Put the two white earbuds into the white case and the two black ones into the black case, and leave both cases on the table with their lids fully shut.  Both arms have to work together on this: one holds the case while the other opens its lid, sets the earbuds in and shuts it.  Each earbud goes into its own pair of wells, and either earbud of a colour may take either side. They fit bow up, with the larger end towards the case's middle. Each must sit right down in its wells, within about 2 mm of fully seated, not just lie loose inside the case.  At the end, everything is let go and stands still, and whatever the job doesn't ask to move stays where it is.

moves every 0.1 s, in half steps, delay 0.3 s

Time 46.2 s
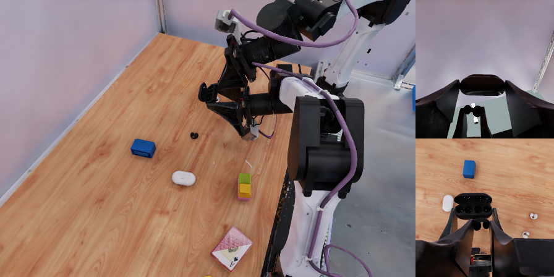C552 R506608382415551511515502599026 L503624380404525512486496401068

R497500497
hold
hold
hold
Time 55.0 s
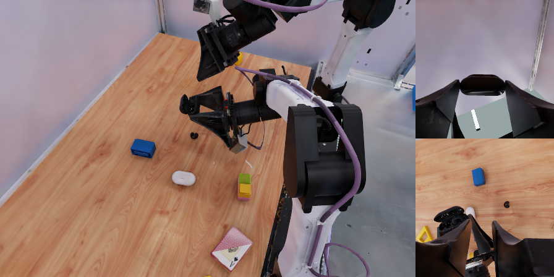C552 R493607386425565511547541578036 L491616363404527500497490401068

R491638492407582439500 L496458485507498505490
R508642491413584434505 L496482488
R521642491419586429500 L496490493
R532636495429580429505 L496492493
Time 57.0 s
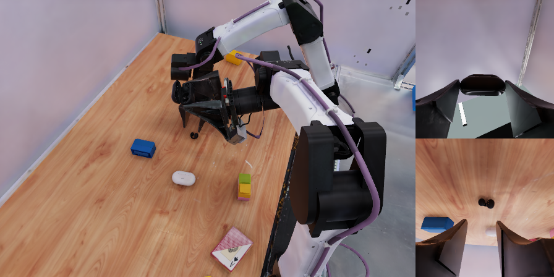C552 R491665392490598480594503465046 L490604359403524500500496400068

hold
hold
hold
R498506501500496500500
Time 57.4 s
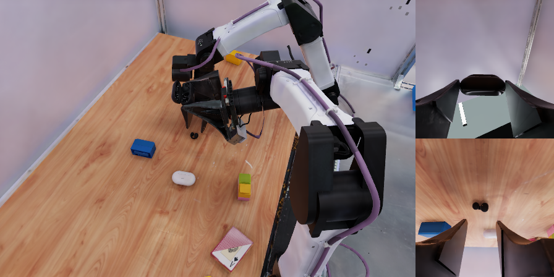C552 R492666392492598480593501464046 L490604359403524500500496400068

R497512503500492500500
R494530502501492502500
R493542504500492503500
R490538503501492504500
R487530503499494506500
R483512501499494508500
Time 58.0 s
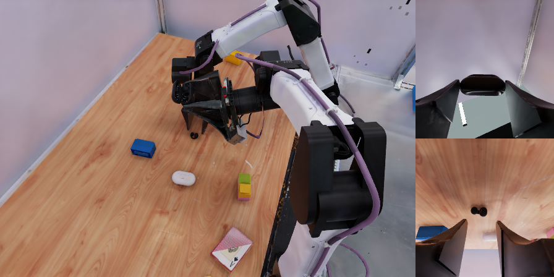C552 R493671392496598481594497465046 L490604359403524500500496400068

R483502501500494510500
R486498501499494508500
R487498500499494508500
R489500499499494508500
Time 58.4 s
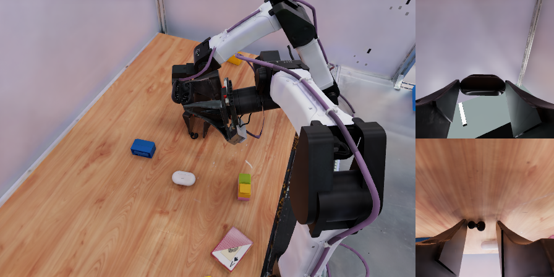C552 R493673392496598480594497465046 L490604359403524500500496400068

R489500499501494507500
R490498500499496506500
R493498501
R496498501
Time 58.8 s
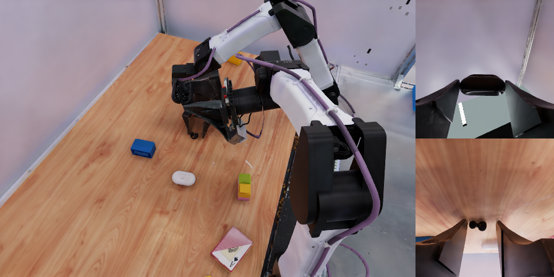C552 R492674392494598480594499467046 L490604359403524500500496400068

hold
hold
hold
hold
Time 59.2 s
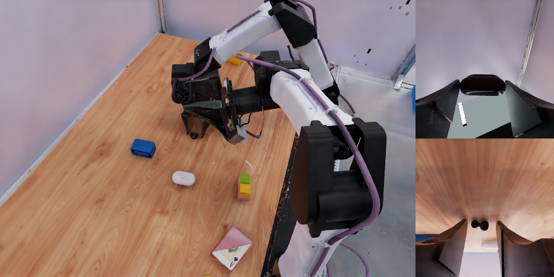C552 R491674392493598480595500468046 L490604359403524500500496400068

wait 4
R498500501500500500485
R498500501500500500485
R500500500500500500489
hold
hold
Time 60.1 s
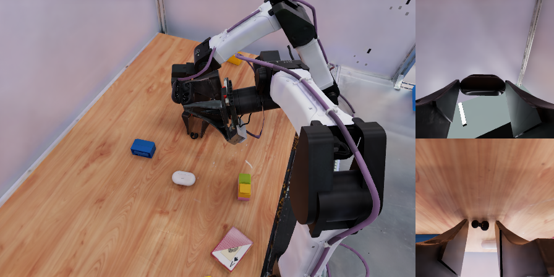C552 R491674392493598480595500468032 L490604359403524500500496400068

hold
R499500498500500500490
R499498498500500500490
R499498498500500500493
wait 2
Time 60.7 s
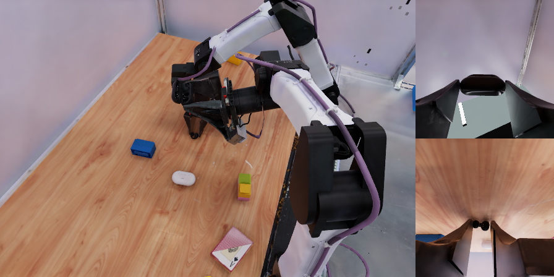C552 R491674393493598480595500468026 L490604359403524500500496400068

hold
R497498500501500502505
hold
R497492500
R498486501
R502474506508494504500
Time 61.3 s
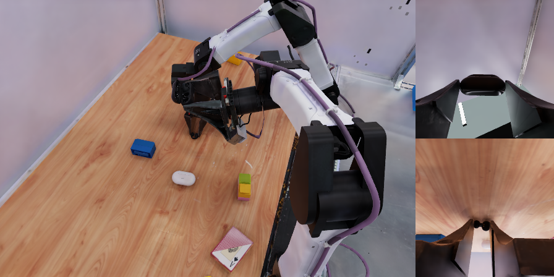C552 R491674393493598480595500468026 L490604359403524500500496400068

R506462511515488506500
R529460520532476510500
R548454530544466516500
R574458537563450523500
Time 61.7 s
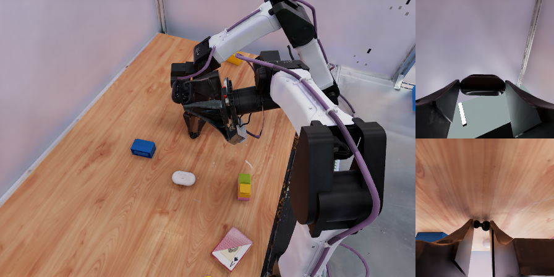C552 R491673393493598480595501468026 L490604359403524500500496400068

R595470541574438527500
R603486553586432530500
R596492567593428535500
R578490576598430538500
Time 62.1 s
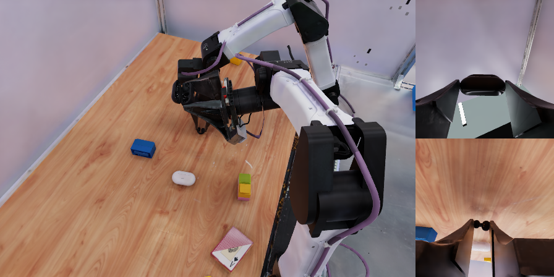C552 R501668395489599499599511489026 L490604359403524500500496400068

R562482579601430542500
R522472568605432546500
R494464556606436548500
R463452533606444551500
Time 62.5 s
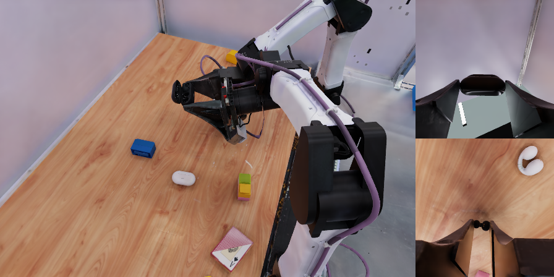C552 R519669400471591530593519532026 L490604359403524500500496400068

R451444519607452552500
R455438498597466555500
R460434483585476557500
R470448476563490555500
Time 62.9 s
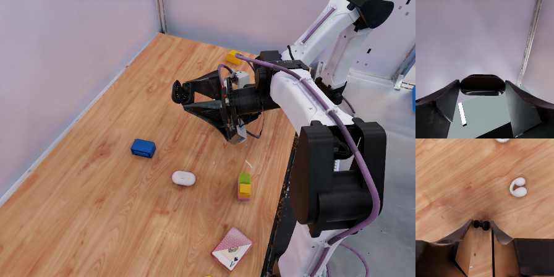C552 R520667401441565548570512570026 L490604359403524500500496400068

R479460474543498550500
R488484492524506539500
R497500505514510530500
R501502517509512524500
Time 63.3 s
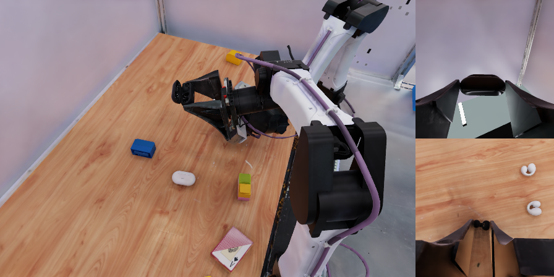C552 R515665394422534552555498583026 L490604359403524500500496400068

R504500517507510518500
R508500516504506512514
R513502515505504506500
R514502514505504503510
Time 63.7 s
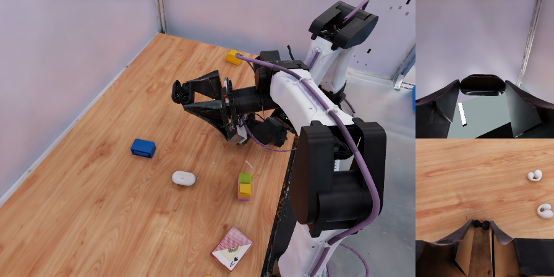C552 R514666392420523555557501582026 L490604359403524500500496400068

R511496514505504503500
R511494514504504505500
R511494514504504505500
R510494512504504505500
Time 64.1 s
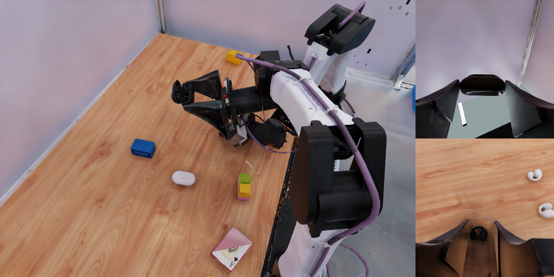C552 R514667393420523555557501582039 L490604359403524500500496400068

R506492508504504505508
R504492505503504503508
R503494503501502502506
R503496503
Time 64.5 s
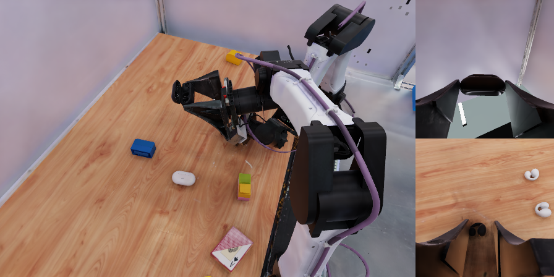C552 R515667394420521556558501582043 L490604359403524500500496400068

hold
hold
hold
hold
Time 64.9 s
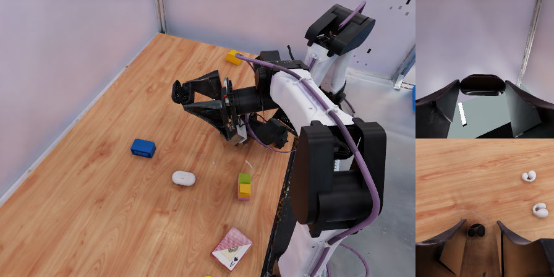C552 R515667394420520557558500581046 L490604359403524500500496400068

hold
hold
hold
hold
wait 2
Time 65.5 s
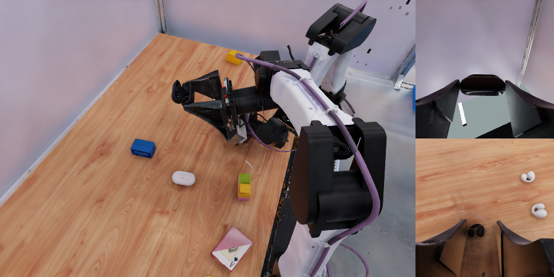C552 R515666394420520557558500581046 L490604359403524500500496400068

hold
R497494497
R496486495
R493468501500500497500
R487454506503502495500
R501456556515512477500
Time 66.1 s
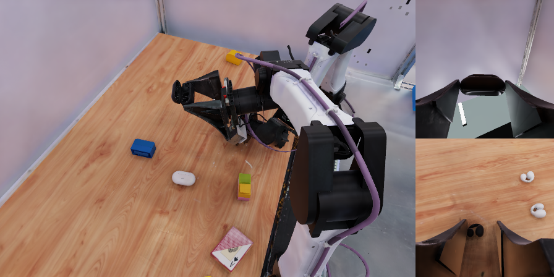C552 R516666394420520557558499581046 L490604359403524500500496400068

R515464601525522461500
R517484641521530437500
R513500649511530416500
R498500618484524407500
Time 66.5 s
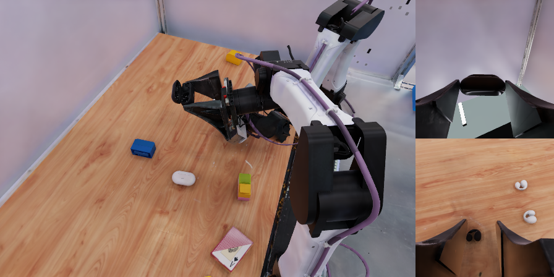C552 R516658400424521562562495578046 L490604359403524500500496400068

R494500590461518405500
R498508535437506410500
R506522492420498411500
R520552427404488411500
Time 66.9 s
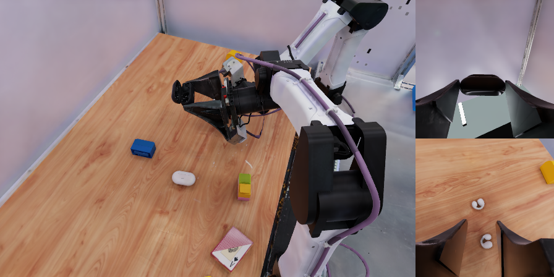C552 R512653423449543575572474564046 L490604359403524500500496400068

R526566380394484411500
R536560344389486415500
R537546328387490419500
R542530339397498427500
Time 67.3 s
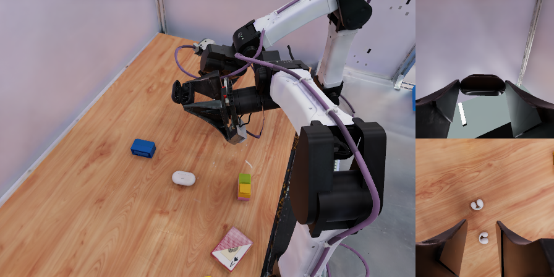C552 R507654422472581551564477573046 L490604359403524500500496400068

R541516358407506434500
R542516396429510444500
R537516428448512455500
R529518456466510468500
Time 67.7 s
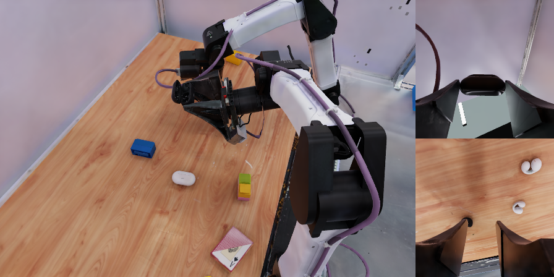C552 R508661401501600508554493584046 L490604359403524500500496400068

R516518472476510481500
R505510481483508488500
R501506486487508493500
R500506490488506492500
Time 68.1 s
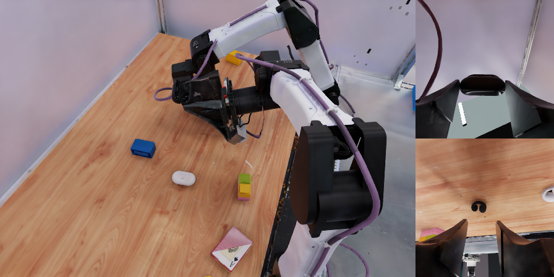C552 R512665394518598491556497583046 L490604359403524500500496400068

R500508490489506493500
R501508492489506493500
R501506492491506492500
R499506493492506494500
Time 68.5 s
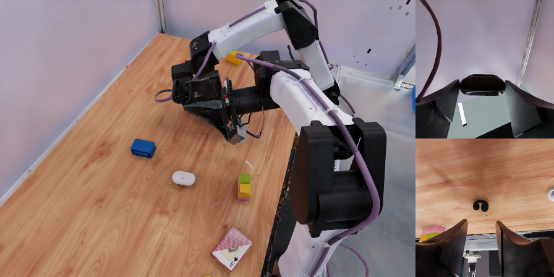C552 R513665394518598489556499583046 L490604359403524500500496400068

R499502493495504497500
R498496494
R497492497
R497494500
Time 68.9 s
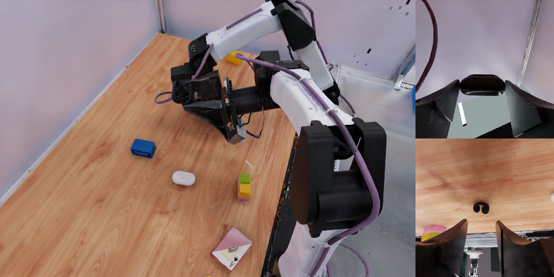C552 R513667393521597486558500582046 L490604359403524500500496400068

R498494501
R501496502
hold
hold
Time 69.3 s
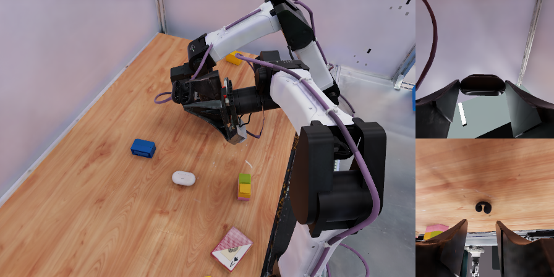C552 R513666393521597484558501581046 L490604359403524500500496400068

R500508503500502500500
R500516503500504500500
R501532504500506500500
R501546504500506500500
R503548503
R501544502
R500536500
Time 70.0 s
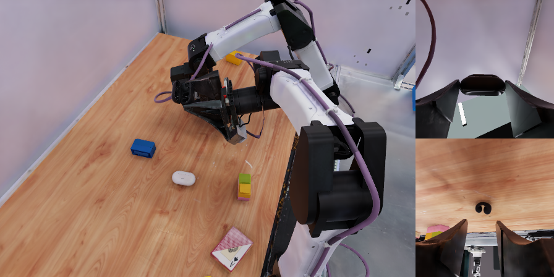C552 R513668393521597484560500580046 L490604359403524500500496400068

R503532500
R504528499
R504526499
R506522501
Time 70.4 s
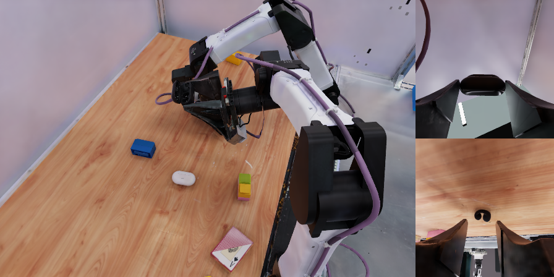C552 R512670393519597484561501579046 L490604359403524500500496400068

R503514500
hold
hold
hold
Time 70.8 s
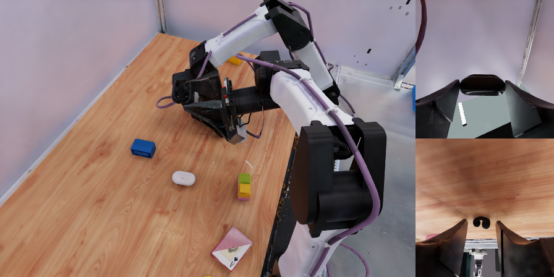C552 R513673393521596484561500579046 L490604359403524500500496400068

hold
hold
hold
hold
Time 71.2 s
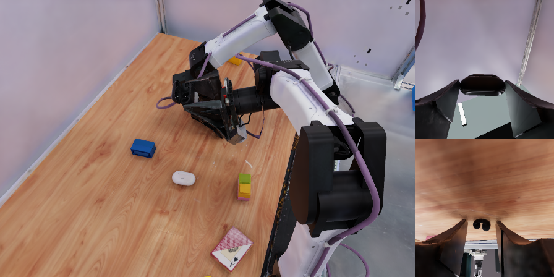C552 R513674393520597484561500579046 L490604359403524500500496400068

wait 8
R500498500500500500486
R500498500500500500486
R500498500500500500489
hold
hold
hold
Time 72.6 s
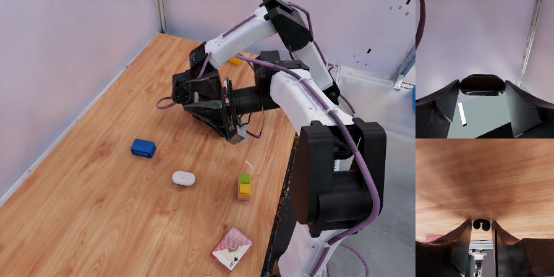C552 R513674393520597484561500579032 L490604359403524500500496400068

R500498500500500500491
R500498500500500500491
R500498500500500500494
hold
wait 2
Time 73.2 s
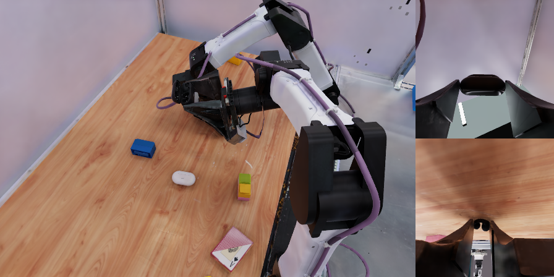C552 R513674393520597484561500579026 L490604359403524500500496400068

hold
R500498500
R498490501
R500484503503500500500
R498462507507496505500
R494444512512492511500
R484398528524486529500
R474358544535482546500
R477320557546478566500
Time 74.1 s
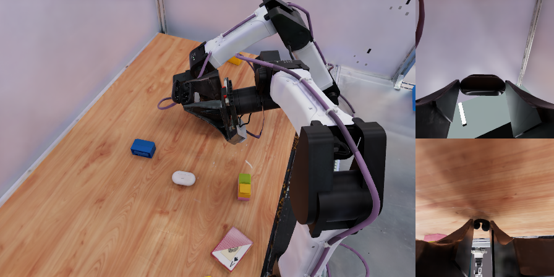C552 R514671394522596485561498579026 L490604359403524500500496400068

R485302561553474578500
R503300557557472583500 L502518506496502498490
R517308553559474581500 L506534511490502498490
R512332534554474579500 L517560527486506496490
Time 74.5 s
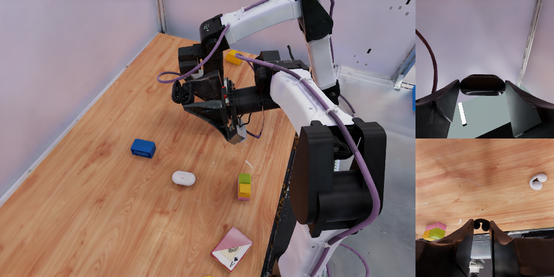C552 R512643400490599502555504583026 L490604359403524500500496400068

R499346514552474579500 L525586544482510497490
R468368470542470577500 L543606571482514497490
R440378436535466575500 L554612588489518496490
R427402397524462568500 L555592589500516497490
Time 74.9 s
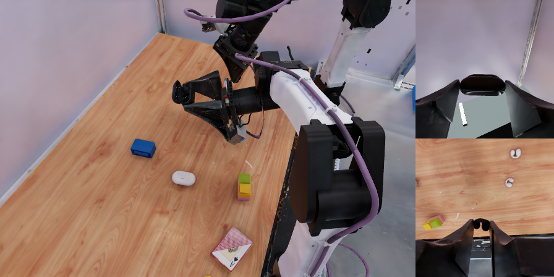C552 R519617402455588516543506590026 L491607361403525500498494400068

R424416376518458563500 L551566585512516498490
R429444378510462556500 L538532569520510499490
R431470386506468552500 L528514557522508498490
R429500429504482543500 L517506540514504499490
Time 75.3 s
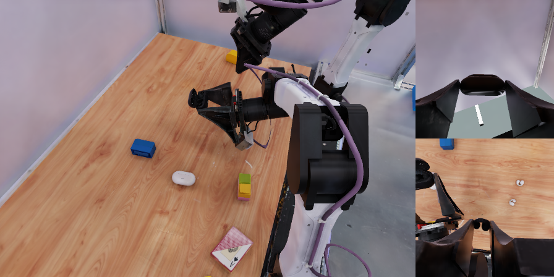C552 R517604388430571511519504598026 L499622373404525507490487401068

R427508459503492542500 L509508524509502498490
R431498482498500538500 L506512513
R439486488496504537500 L506514511
R450466492495504532500 L506514511
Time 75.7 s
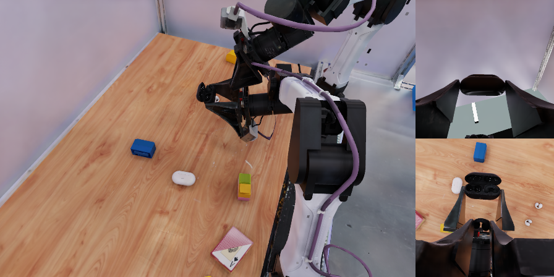C552 R513607374421561501503503600026 L502622379404525512487496401068

R459458497496506529500 L506514511
R466460499497506525500 L505514509
R471464503498506523500 L504510505
R474468503498506520500 L501504502
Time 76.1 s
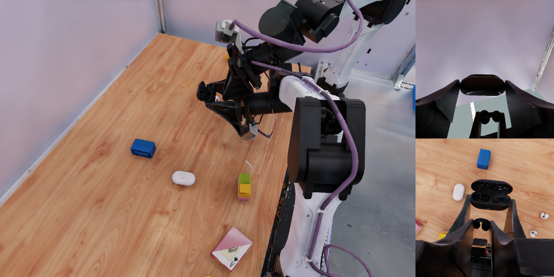C552 R509610373417556499501504600026 L502623379404525512487497401068

R477470503500506518500
R478472502498504517500
R482476500499504514500
R487484497498502510500
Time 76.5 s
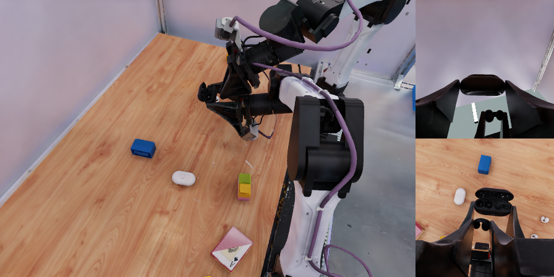C552 R507608373415553500502504600026 L503624380404525512487496401068

R492490496497500505500
R496496495
hold
R502502499
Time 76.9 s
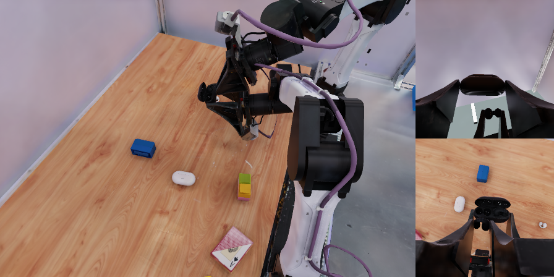C552 R505605373412548501504504600026 L503624380404525512487497401068

R503504497
R503504497
R503504497
R503504497
R503504497
R503504497
R502504499
hold
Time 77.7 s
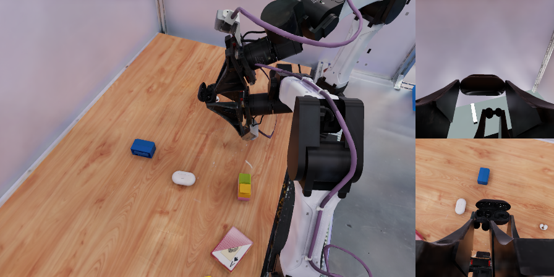C552 R505605373412547501504505600026 L503624380404525512487497401068

hold
hold
R496506501
R487510500502498499500
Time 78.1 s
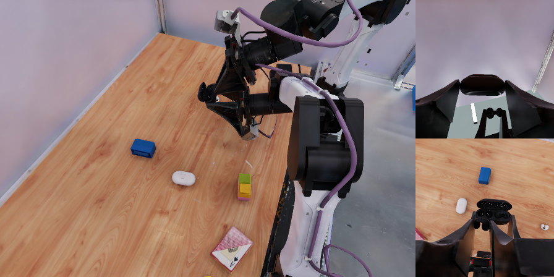C552 R505605373412548500503505600026 L503624380404525512487497401068

R473518504
R459524507
R457528501503500500500
R461530496
R473522489
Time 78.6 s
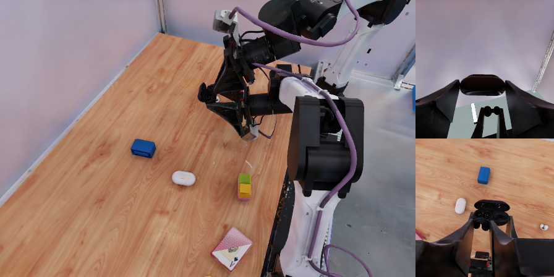C552 R503606375413548501504505600026 L503624380404525512487496401068

R481514490
R485506491
R487504493
R488504492
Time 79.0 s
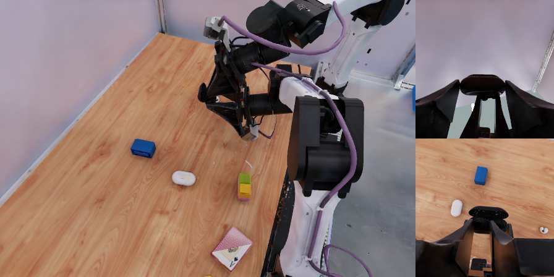C552 R500610375413550501504504600026 L503624380404525512487496401068

R488504492
R489504493
R493506495
R496502498
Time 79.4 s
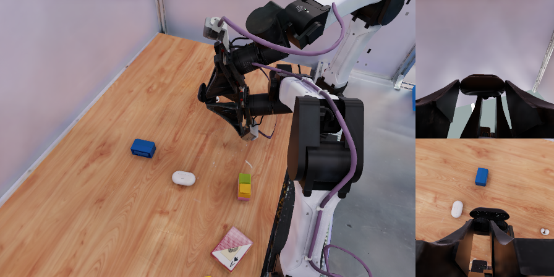C552 R499610375413548501503505600026 L503624380404525512487496401068

hold
hold
hold
hold
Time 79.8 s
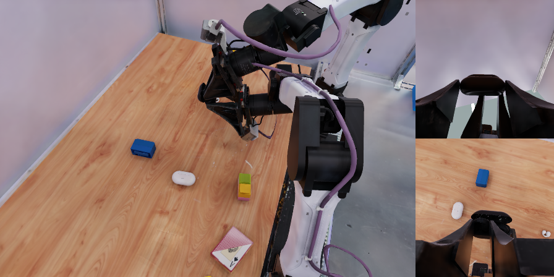C552 R498611374412548501503504600026 L503624380404525512487496401068

R503502500
R503504500
R504508499
R504508499
R506508498
R506504498
